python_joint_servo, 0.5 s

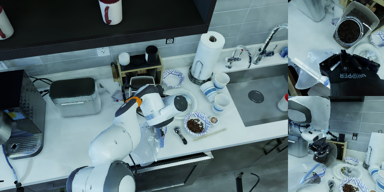R joints -83 -34 82 -134 77 124 77, 557 109 153, 32 39 -86, 83 -56 5, 6. Camera -53 21 1251, 53 11 -84, 21 -98 0
arm.servo_j([-1.444, -0.588, 1.437, -2.335, 1.336, 2.167, 1.338])
arm.gripper.move(0.006)

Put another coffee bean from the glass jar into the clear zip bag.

arm.servo_j([-2.119, -0.452, 1.854, -2.079, 0.957, 1.803, 0.735])
arm.gripper.move(0.000)
